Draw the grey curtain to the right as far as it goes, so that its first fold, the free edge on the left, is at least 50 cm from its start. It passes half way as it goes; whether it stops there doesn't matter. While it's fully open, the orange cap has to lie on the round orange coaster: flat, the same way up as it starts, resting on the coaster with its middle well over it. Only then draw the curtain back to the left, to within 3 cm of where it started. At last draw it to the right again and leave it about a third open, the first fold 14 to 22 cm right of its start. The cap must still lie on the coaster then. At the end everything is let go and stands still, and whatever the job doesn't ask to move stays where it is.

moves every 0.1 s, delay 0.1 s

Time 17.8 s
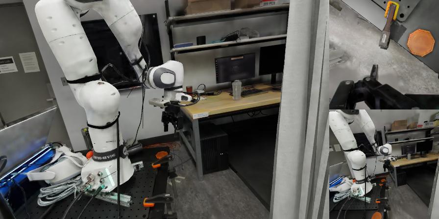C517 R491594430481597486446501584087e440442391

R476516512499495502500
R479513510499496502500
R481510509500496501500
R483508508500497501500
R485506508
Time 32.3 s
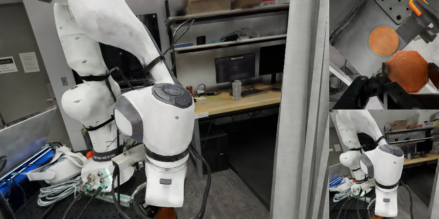C517 R482600330481596520574501567062e445445372

R500499503
R499500503
R499500502
hold
hold
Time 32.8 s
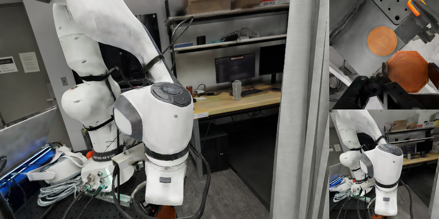C517 R483599331481596520574500567062e444444372

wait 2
R489510501
R478521502500502500490
R474525502
R467532500
R466533497
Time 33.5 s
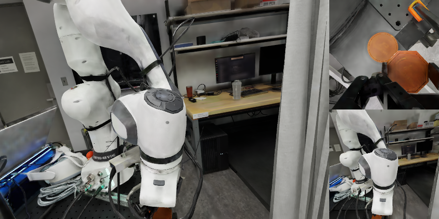C517 R479603333482596521575499566062e446445372

R468532494499501501490
R473526492
R478524492
R484522492
R487521493
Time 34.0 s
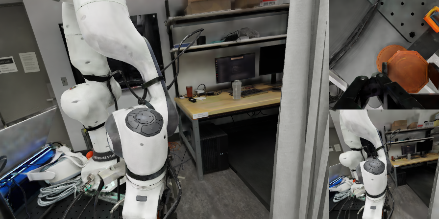C517 R470612334483596522576498565062e454447369

R488518492
R489516492
R491515492
R492515491
R492516491
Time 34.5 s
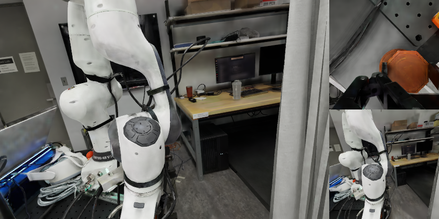C517 R469616335483596522576499565062e460449368

R492516491
R493514490
R494511490
R496509489
R497507490
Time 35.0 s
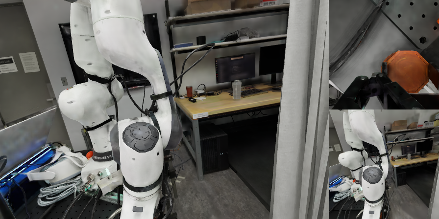C517 R467618335482596522576499565062e464451366

R497507490
R497506490
R496506491
R497505494
R498503497
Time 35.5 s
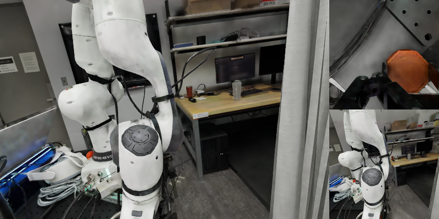C517 R466620333482596521576500565062e465452365

hold
hold
hold
hold
R501499501500501500522
R501499501500501500522
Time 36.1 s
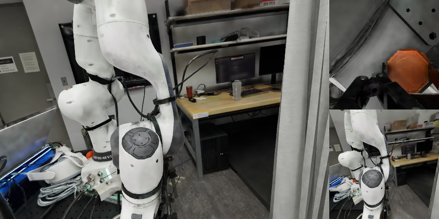C517 R466620333482596521576500565062e467453364

R501498501500501500522
R501498501500501500517
R501489501500501500508
R501479501
R507457501
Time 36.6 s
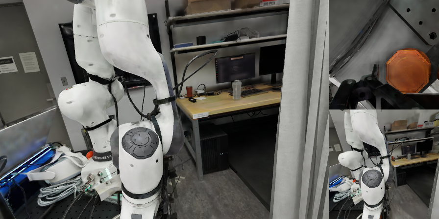C517 R466620331481596520575502566084e462451366

R515437506501501498500
R531427513500500494500
R545424520499500489500e355479523
R537442522499501489460
R538446522497499489460
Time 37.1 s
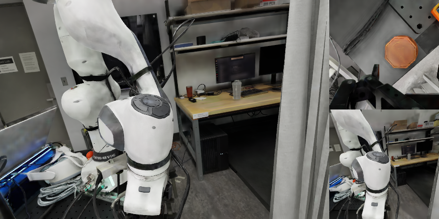C517 R476599329483597515574502568082e438445372

R539450521495498491460
R544447519493496492462
R547443517492496492472
R546441514491495491481
R546439511490495491491
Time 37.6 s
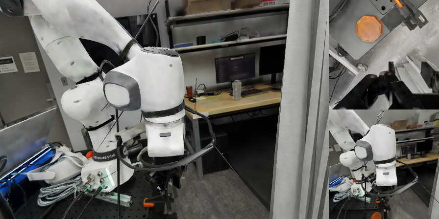C517 R493583334495600508571498571039e417445377

R546439511489495491500
R546439512489496491500
R545440513489496491500
R544441513488496491500
R543441513488496490500
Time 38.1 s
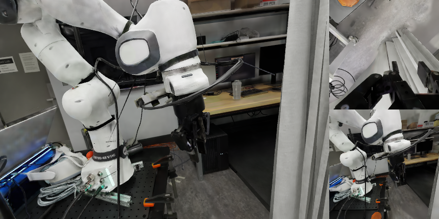C517 R516559339513599495565496576034e405447381

R542441513487496489500
R542441514487496488500
R543441514487496487500
R544441515487496485500
R545441516486496484500
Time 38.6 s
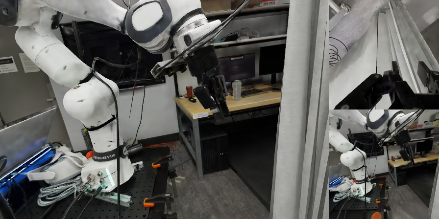C517 R534537344530594482559497581034e402449383

R544441517486496483500
R544441517486496483500
R544441517486497483500
R545441517486497483500
R545441516486497482500
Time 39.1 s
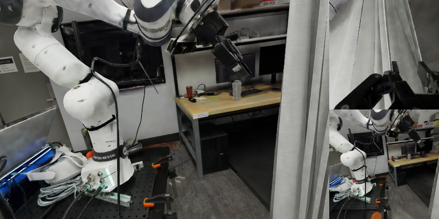C517 R551514353552580471552497585034e401449386

R547442513486497482500
R534462505490499488500
R522481499494500494500e516494512
R512495494496501498500e513495508
R507500492497502500500
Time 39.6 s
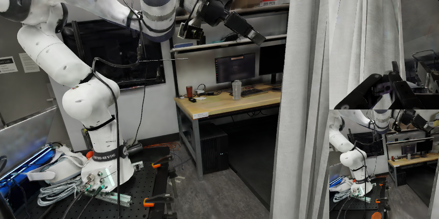C517 R562499358565568465548498587034e404448390

R504501493
R504500494
R503500495
R502500497
hold
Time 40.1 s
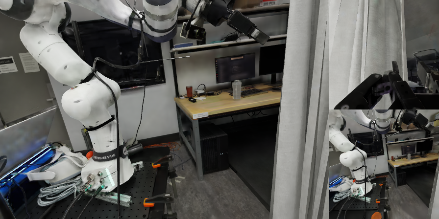C517 R563499356564567463550500587034e406447391

hold
hold
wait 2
R512499494
R526497488
R536497485
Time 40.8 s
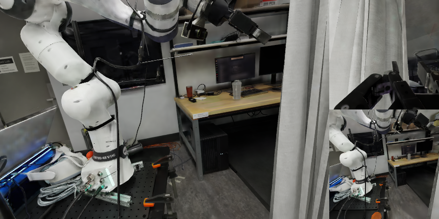C517 R564499355564567462550500586034e409446391

R544501483
R548505483
R539505486
R528504490
R517501494500499499465
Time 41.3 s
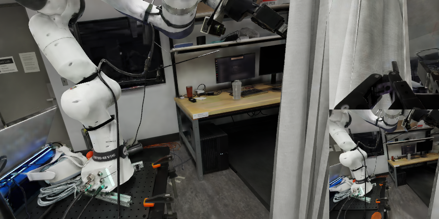C517 R577500350563568462551501586034e421443389

R509498497500499499465
R503497499500499499467
R501497500500499499477
R499497509500499499485
R498497516500499499485
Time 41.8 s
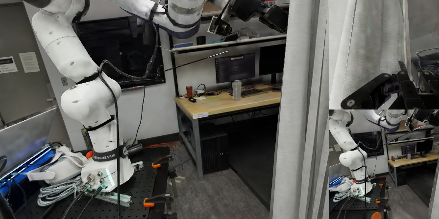C517 R579500349563567462551501586015e424443389

R496497531500499499485
R494497546
R492497558
R491497563
R491497563
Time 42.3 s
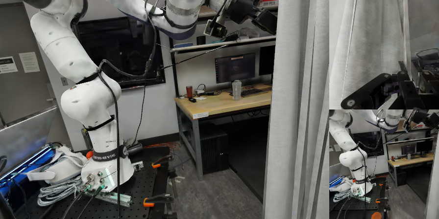C517 R578500360563567462551501586014e422443391

R491497562
R492497560
R492497560
R492497559
R492497559
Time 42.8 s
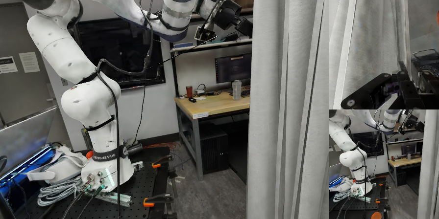C517 R575500378563567462551501586014e418444394

R492497558
R492497557
R492497556
R492497555
R492497554
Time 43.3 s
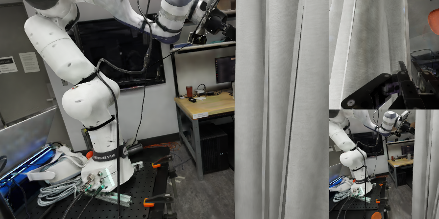C517 R572500397565566463550501587014e416444396

R492497553
R492497553
R492497552
R492497553
R492497553
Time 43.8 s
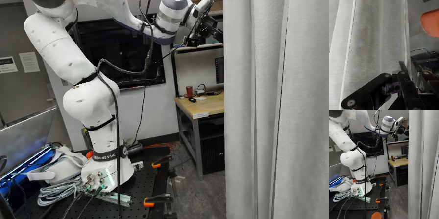C517 R569500418566566463549501587014e417444398

R492497553e512499508
R492497553e514499508
R492497552
R492497551
R493497549502502502490
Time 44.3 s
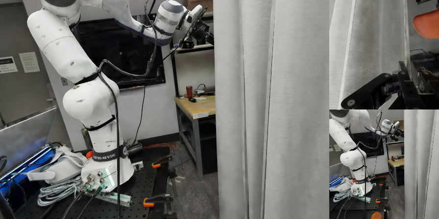C517 R567500437566566464548500588013e421444401

R493497549
R493497548
R493497549
R493497549
R493497550
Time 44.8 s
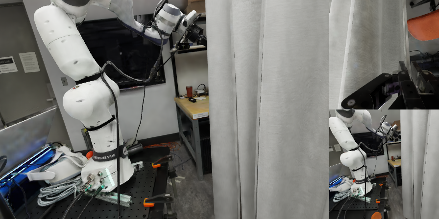C517 R564500454566566464548499588013e428444402

R493497550
R493497550
R493497547
R495497535
R496497530
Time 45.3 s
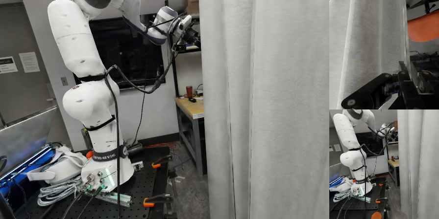C517 R561500473566566464548499587013e442444404

R496497526
R497497524
R497497522
R497497519
R498497516
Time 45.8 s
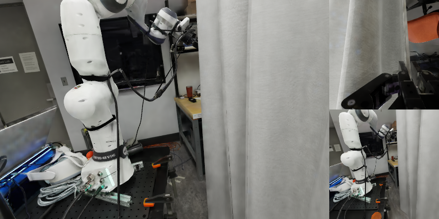C517 R560500481566566464549499587013e451446404

R498497513
R499497512
R499497512
R499497511
R499497509
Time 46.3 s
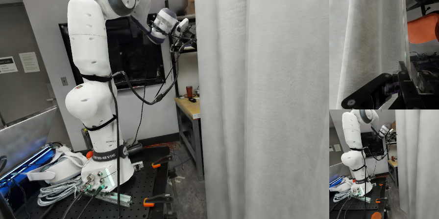C517 R560500485565567464549498587013e456447405

R500497506
R500497505
R500497505
R500497505
R500497505
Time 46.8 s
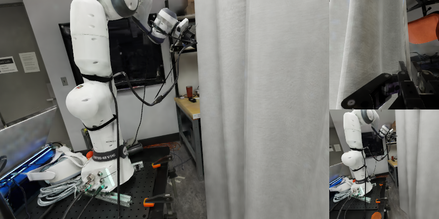C517 R560500485565567463550499586014e456447405

R500497505
R500497505
R502497490
R504497475
R506497463
R508497448
R510497437497499500490
R510497433496499500490
R510497430496500499490
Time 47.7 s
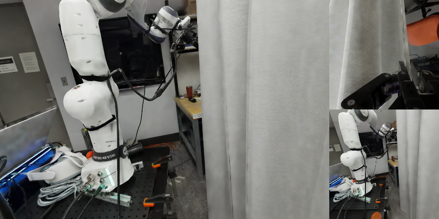C517 R561500476564569465550497586013e446445404

R510497429496500499490
R510497431496500499490
R510497431497499499490
R510497431497499499490
R509497432
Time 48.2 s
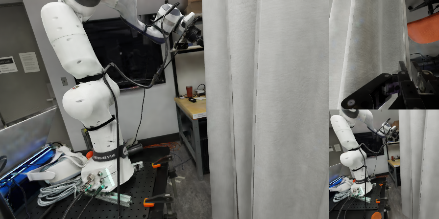C517 R564500457564568464550498586013e432444403

R509497438
R507497445
R506497457
R504497467
R502497477500499500521
